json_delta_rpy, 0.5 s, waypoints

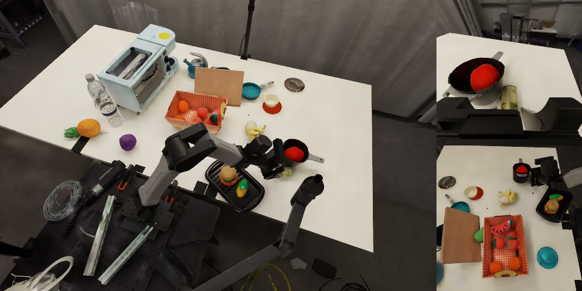R 352 -420 34, 31 -80 -51, -94 -35 -1, 56. Camera -144 -339 918, 51 19 -84, 34 -94 0

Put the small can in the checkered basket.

{"arm": {"position": {"x": 3.2, "y": -10.8, "z": -12.3}, "rotation": {"roll": 0.0, "pitch": -0.1, "yaw": -0.6}, "grip": 0.76}}
